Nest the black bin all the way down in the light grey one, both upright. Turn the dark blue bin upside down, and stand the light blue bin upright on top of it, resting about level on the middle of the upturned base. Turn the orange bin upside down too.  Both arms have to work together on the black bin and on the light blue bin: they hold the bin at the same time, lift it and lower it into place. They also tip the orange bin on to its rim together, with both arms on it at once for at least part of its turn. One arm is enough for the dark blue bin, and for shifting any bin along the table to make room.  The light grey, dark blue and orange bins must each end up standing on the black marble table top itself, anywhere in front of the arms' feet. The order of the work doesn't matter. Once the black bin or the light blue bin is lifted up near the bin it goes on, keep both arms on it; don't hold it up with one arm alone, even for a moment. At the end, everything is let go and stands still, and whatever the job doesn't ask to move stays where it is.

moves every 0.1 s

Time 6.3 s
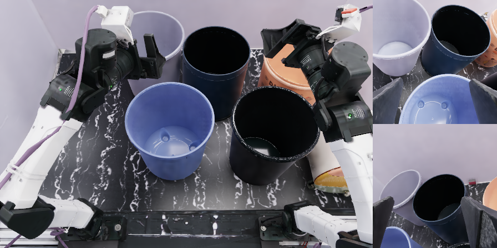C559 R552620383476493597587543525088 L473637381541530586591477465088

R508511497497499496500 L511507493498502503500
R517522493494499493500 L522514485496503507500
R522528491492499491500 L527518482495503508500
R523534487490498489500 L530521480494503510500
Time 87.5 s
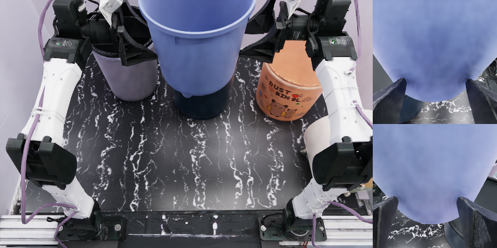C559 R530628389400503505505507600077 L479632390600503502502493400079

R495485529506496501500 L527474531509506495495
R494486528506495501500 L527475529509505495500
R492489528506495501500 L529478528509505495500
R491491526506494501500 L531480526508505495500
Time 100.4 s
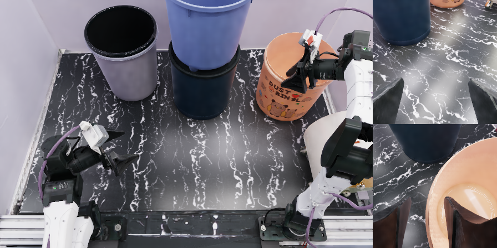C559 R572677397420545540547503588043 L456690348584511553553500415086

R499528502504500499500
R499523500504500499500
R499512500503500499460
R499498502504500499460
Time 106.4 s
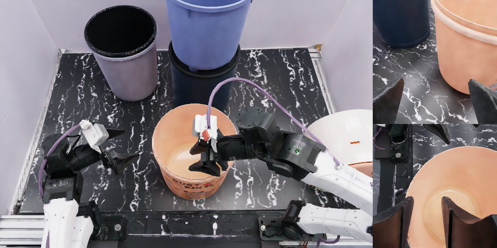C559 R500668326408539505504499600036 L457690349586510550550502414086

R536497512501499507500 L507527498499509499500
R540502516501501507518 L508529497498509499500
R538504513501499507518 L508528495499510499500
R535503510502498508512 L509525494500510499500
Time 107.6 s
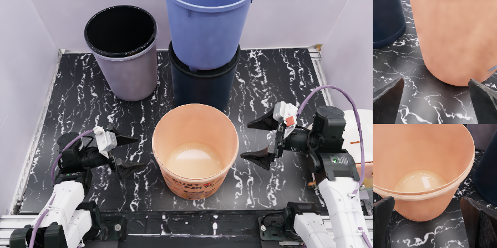C559 R536676342405515526526500597086 L462706349595508529529499404086

R502536484499489507500 L508517489501507500500
R497537489500490505500 L508516489500506500500
R495535495502491504500 L508516489499506500500
R493536498502491503500 L508515489499505500500
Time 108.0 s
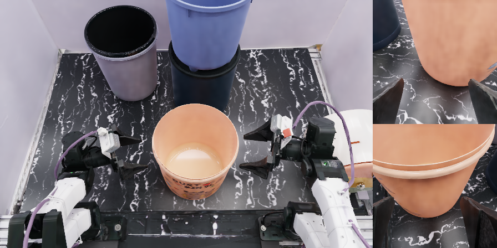C559 R537689341403513520520504598086 L464708349597508524524501403086

R492536503502492503500 L508515490498505500500
R491532506503493503500 L508514490498504500500
R491529508504494503500 L507513491498504501500
R493518506504495503500 L506511491498502501500
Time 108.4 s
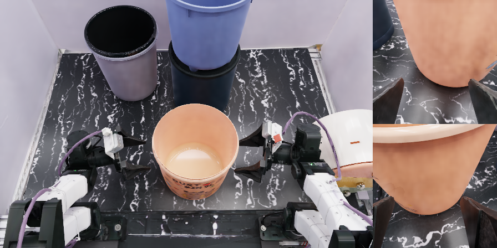C559 R535703343402512515516506598086 L466710348598508520520501402086

R496511507505496502500 L505511492
R497509506505497502500 L504511494497501501500
R497510504504497502500 L504511495497500501500
R497512501501497502500 L503511495496500501500
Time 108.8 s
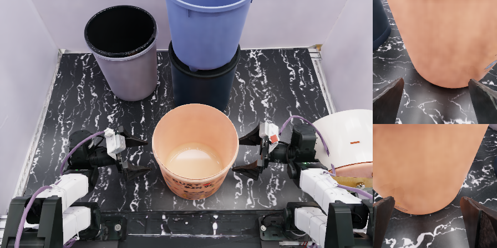C559 R534707346402511515516504599086 L468710348598509518518501402086

R498509500501497502500 L503509495
R498506500501497502500 L502508496
R498506499501497502500 L502508496
R498507498499497502500 L502508496
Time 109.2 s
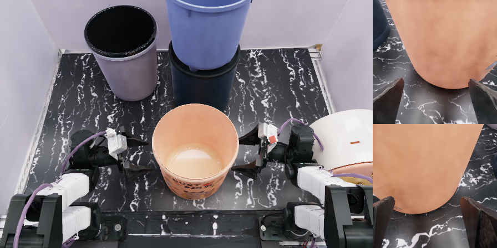C559 R534710348402510515516502599086 L468711348598509517517502402086

R498507497499497502500 L502508496
R498505496499497501500 L501508495497500500500
R498502494499497501500 L500509495496500500500
R498500494499497501500 L500508494496500500500
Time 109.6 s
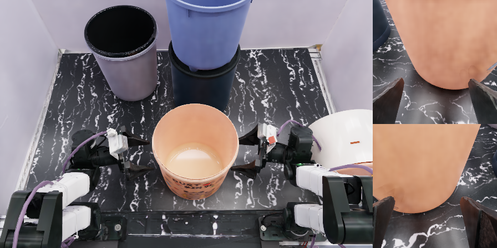C559 R534712349402510516516502599086 L469711348598509517517502401086

R498500493499497501500 L500507494496499500500
R498501493498497501500 L500506494497500500500
R498502493497497501500 L500506494497500500500
R498501493497497501500 L500504496
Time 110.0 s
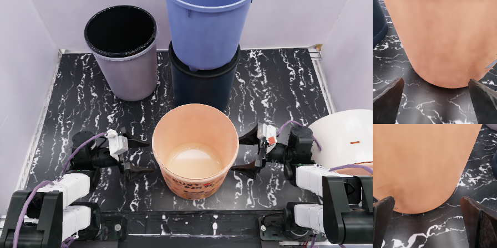C559 R534711349402509515515501599086 L469712347598509517517500401086

R499501494497497501500 L500502498
R499502495497498501500 L500501498
R500502496
R500501498
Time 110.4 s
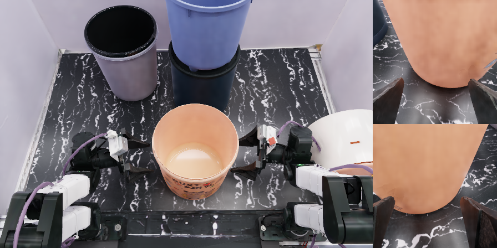C559 R533712347401509513513503599086 L469712347598509517517500401086

hold
hold
hold
hold
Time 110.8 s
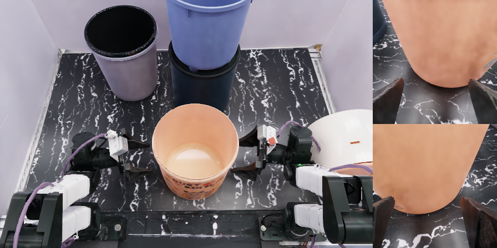C559 R533712347401509512513503599086 L469713347598510517517500401086

hold
hold
hold
R505500495500502498500 L505500497500502501500
R508500489500504497500 L511501494500504502500
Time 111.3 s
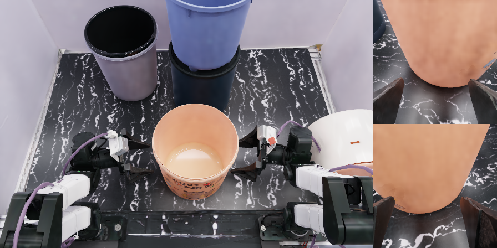C559 R534712346401509512513505599086 L469713346598510516516498401086

R500499489502499497500 L517500494500507502500
R492500492502495498500 L519497497502508502500
R485505496500492499500 L519495502503508501500
R482502499500490499500 L518491507505507500500
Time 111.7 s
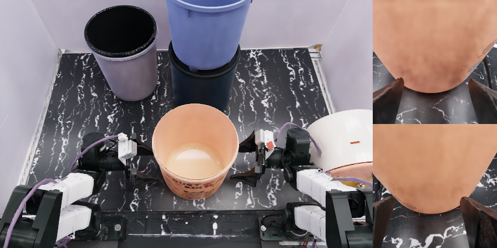C559 R531713341401511506507509599086 L475715341599512505505493400086

R484495504505492500500 L517488511507506499500
R486488509510494500500 L515486513509505498500
R488489508509496501500 L514485513510504498500
R485489504508494501500 L516482509510506497500
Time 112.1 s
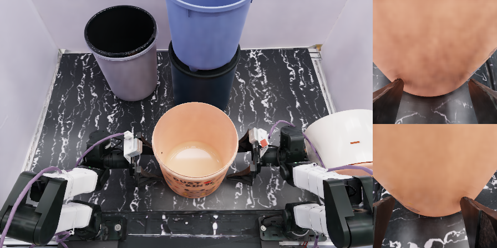C559 R529714343401513505506509599087 L477717343599514504506492400086

R485475501503493503500 L515467506506507495500
R487460497498492505500 L512452503501508493500
R488451493492491507500 L509443500495508491500
R489446489488491508500 L507437498492509490500
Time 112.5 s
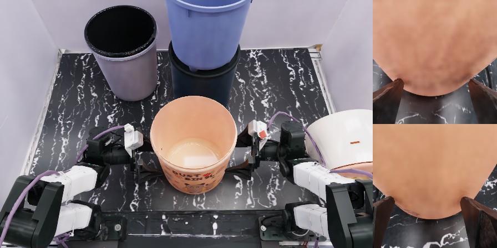C559 R528708346401513509511514598087 L478713345599514509511484402086

R490452487482491508500 L505440494488510490500
R490459485477492507500 L504447491483511490500
R491466483474491506500 L503454489480512491500
R492468483473492505500 L503457489479511492500
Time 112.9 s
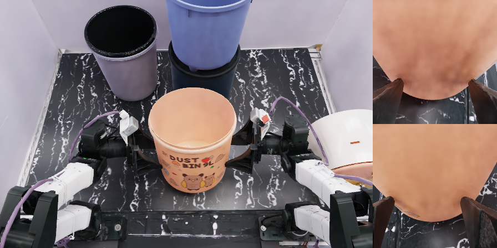C559 R527701346401510509512537592087 L477705345599511508512461409086

R492470484473492505495 L503460490479511493500
R493473484473492505495 L503463490479510493500
R494477485473492505495 L503467490479509493495
R495479486473491505500 L503470491479509494495
